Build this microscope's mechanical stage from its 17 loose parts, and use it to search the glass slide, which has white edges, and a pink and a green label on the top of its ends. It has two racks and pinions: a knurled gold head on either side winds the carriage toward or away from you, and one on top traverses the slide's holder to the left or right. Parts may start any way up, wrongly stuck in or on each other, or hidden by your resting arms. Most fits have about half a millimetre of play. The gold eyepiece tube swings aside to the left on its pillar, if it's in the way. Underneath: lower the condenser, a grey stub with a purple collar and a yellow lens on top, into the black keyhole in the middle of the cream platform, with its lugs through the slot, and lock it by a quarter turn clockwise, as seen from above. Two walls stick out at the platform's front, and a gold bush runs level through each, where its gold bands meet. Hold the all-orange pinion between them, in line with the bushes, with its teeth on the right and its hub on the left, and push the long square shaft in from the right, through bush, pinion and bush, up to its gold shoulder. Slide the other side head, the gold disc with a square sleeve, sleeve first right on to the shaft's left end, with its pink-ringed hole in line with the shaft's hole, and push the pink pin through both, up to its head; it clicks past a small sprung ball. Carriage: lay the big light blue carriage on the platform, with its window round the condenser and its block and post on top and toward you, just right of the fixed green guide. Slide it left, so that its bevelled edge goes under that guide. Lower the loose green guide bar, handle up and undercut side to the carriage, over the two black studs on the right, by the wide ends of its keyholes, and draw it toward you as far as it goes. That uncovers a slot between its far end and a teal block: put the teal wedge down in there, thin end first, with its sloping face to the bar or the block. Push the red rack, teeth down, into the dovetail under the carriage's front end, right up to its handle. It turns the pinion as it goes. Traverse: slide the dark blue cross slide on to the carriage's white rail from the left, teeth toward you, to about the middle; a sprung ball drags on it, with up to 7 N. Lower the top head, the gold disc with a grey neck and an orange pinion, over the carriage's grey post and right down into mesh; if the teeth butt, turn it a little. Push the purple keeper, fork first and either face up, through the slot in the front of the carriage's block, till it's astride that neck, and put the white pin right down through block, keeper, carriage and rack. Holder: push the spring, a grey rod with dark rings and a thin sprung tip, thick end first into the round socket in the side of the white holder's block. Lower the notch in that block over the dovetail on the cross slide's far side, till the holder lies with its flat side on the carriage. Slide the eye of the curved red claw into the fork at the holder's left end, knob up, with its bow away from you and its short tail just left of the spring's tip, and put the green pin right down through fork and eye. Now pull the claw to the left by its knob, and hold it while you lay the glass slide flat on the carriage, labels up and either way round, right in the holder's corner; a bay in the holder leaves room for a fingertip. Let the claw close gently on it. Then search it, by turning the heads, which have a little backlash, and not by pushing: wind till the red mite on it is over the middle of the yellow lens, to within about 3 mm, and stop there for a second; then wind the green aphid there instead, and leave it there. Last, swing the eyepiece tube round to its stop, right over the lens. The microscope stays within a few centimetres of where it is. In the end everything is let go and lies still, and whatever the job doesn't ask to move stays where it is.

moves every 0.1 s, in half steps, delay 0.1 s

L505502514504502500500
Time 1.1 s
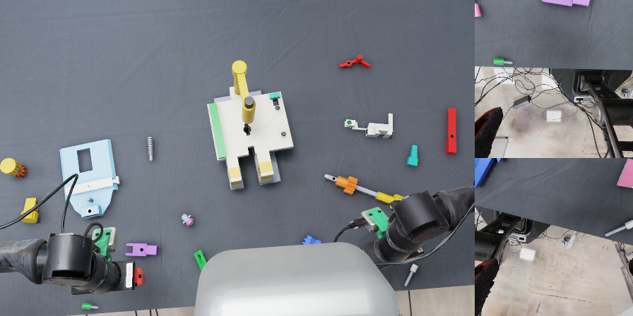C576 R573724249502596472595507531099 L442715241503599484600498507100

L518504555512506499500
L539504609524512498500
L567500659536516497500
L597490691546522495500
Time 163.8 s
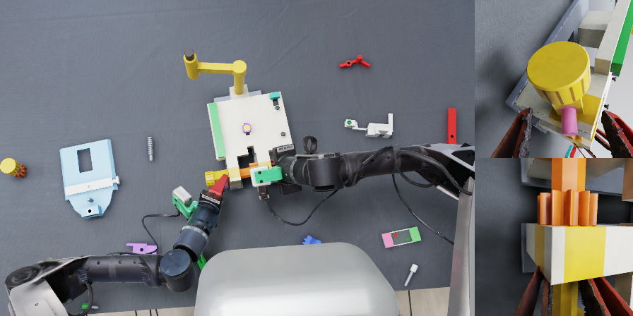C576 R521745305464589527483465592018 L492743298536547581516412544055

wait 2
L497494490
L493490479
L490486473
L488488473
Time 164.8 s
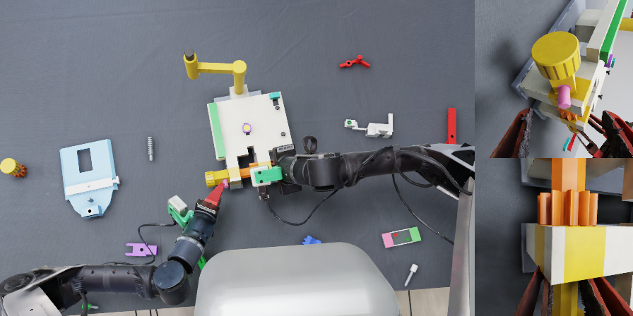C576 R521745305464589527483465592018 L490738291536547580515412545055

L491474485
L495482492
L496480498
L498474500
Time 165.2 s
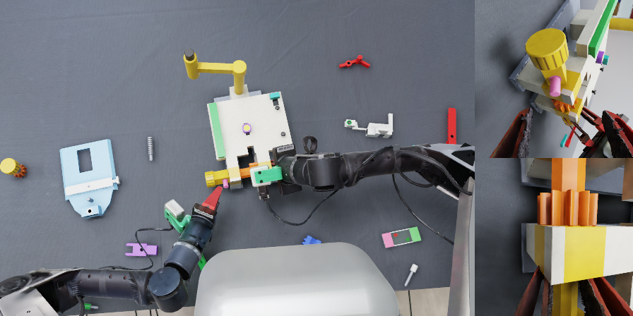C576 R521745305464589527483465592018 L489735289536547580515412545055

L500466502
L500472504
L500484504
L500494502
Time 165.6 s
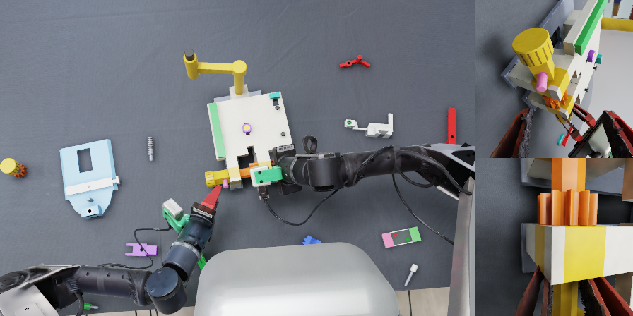C576 R521745305464589527483465592018 L489730289536547581515412545055

hold
hold
R500500500500500500528
R500500500500500500528
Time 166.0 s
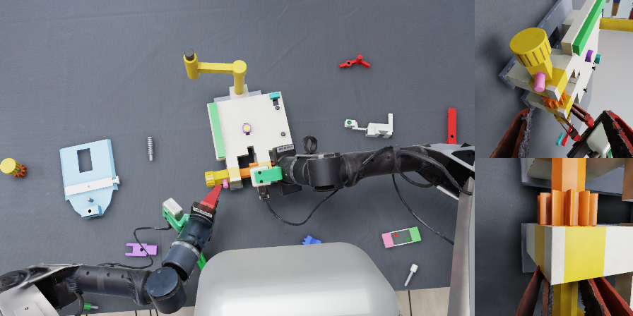C576 R521745305464589527483465592028 L489730289536547581515412545055

R500500500500500500516
hold
hold
hold
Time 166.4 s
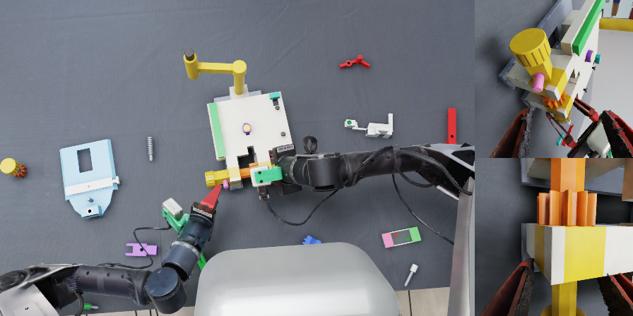C576 R521745305464589527483465592044 L489730289536547581515412545055

hold
R504488496
R509478493
R515470493
R514470495
R516472495
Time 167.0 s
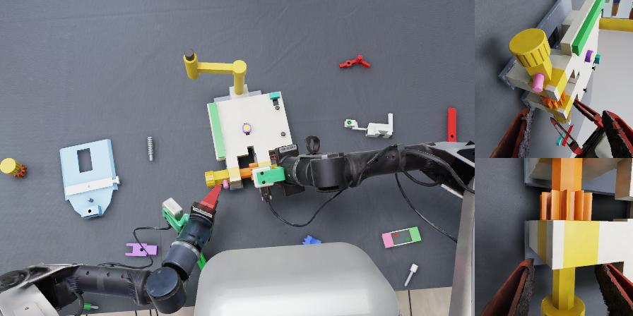C576 R523741304464589527483465592044 L489730289536547581515412544055

R515472493
R515474493
R508484497
R504492498
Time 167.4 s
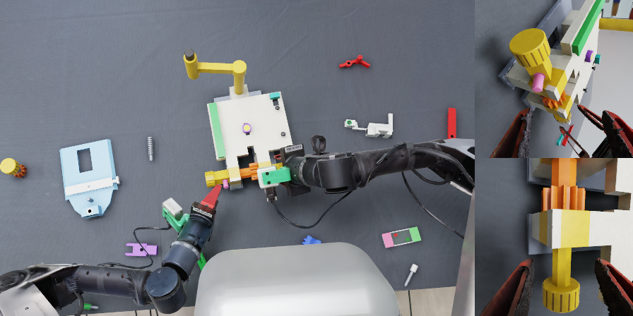C576 R524737303463589527483465592044 L489730289536547581515412544055

hold
hold
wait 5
R523492520504506498500
R579466570513520493500
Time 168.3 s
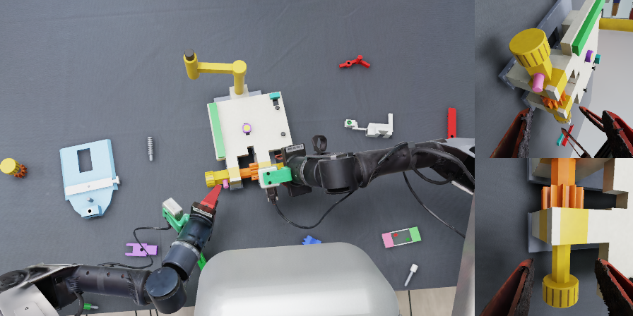C576 R525736303464589527483465592044 L489730289536547581515412544055

R646432620523536490500
R693404642527546488500
R692400620525546490500
R641426578519534493500
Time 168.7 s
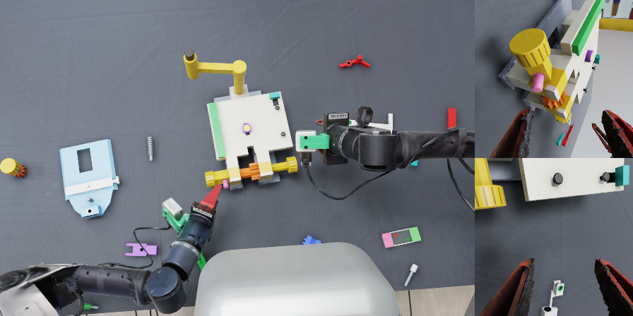C576 R556720326480585549504451587044 L489730289536547581515412544055

R568466535508516497500
R517494509
hold
hold
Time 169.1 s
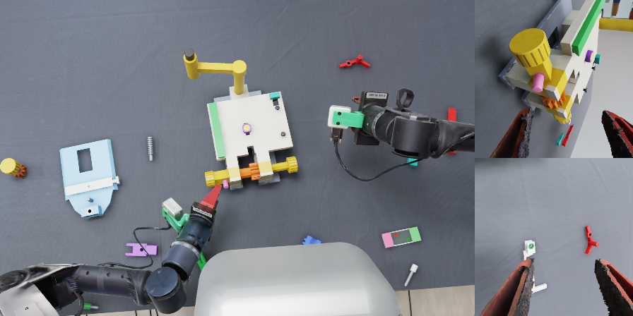C576 R564715330484583553509448585044 L489730289536547581515412544055

R502504502
hold
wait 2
L500498502502502502500
L504492506506506502500
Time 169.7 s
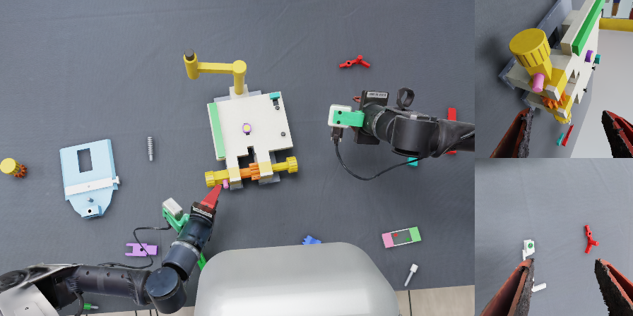C576 R564715330485583553509448585044 L489730289536547581516412544055

L507484513512512505500
L507476519521518510500
L504470524527520512500
L502466528533522516500
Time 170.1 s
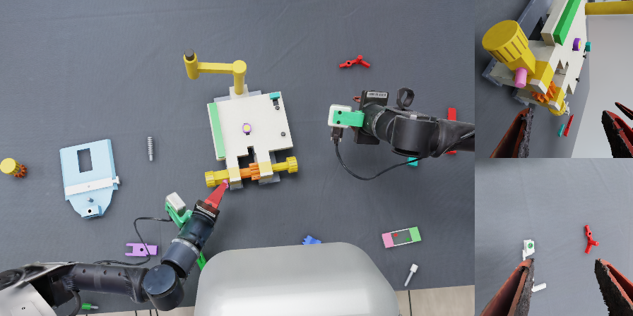C576 R564715330485583553509448585044 L492725290543541581523409533055

L504460528539528521500
L506456526544530525500
L504454522548532527500
L505454516552534530500
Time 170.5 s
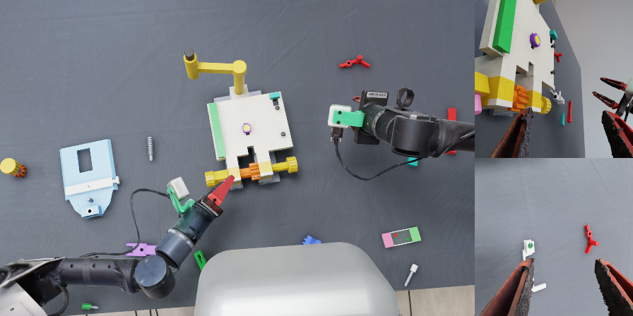C576 R564716330485583553509448585044 L496715294558523578542409495055

L501456510556536534500
L498462504558536536500
L494466498561538538500
L491476491561538542500
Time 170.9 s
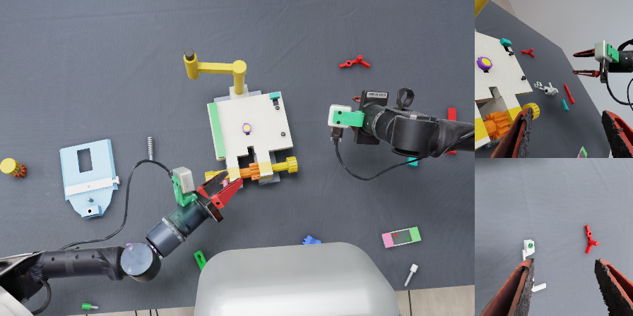C576 R564716330485583553509448585044 L499706292576508565553434447055

L485486485561538542500
L479494481561538542500
L471506478561538544500
L468514476559536542500
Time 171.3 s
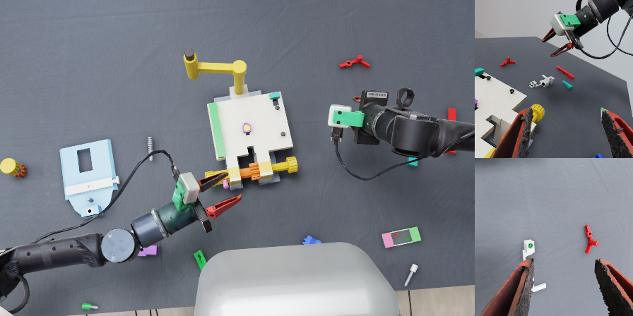C576 R564716330485583553509448585044 L498704286589508546546474415055

L459522477555536542500
L455528477549536540500
L449530480546532537500
L447532482542530535500
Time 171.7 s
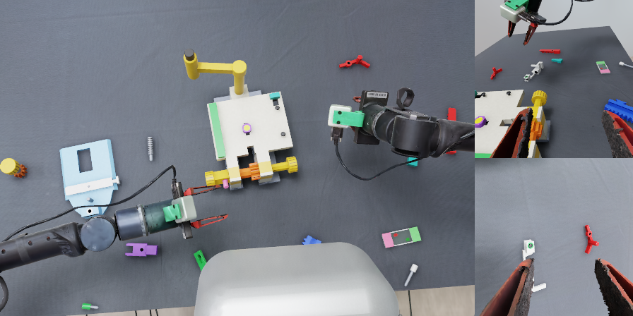C576 R564716330485583553509448585044 L491710278595521522517524404055

L445534484538528533500
L447532488532526530500
L451528491524522526500
L458522495521516519500
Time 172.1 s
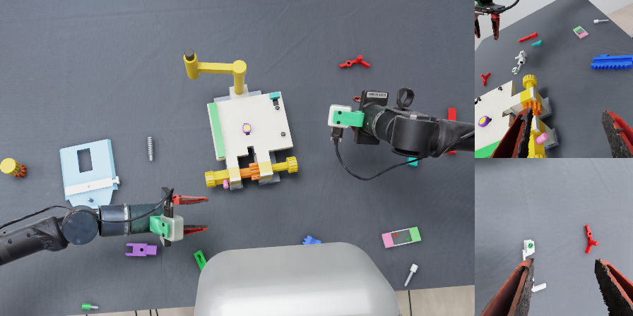C576 R564716330485583553509448585044 L483716273593536510491546412055

L466518498515512515500
L476512500507506511500
L488506503504502504500
L492504503
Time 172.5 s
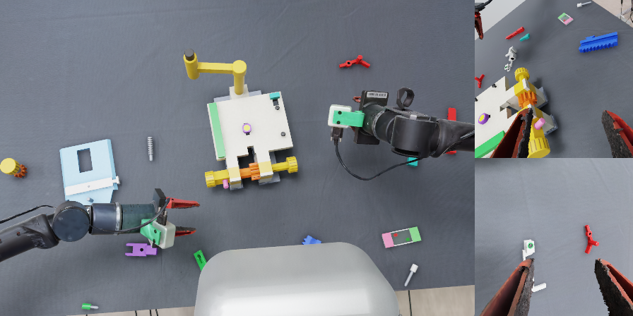C576 R564716330485583553509448585044 L479718272591541507483551416055

L494506504
L494506504
L494506502
L496504500
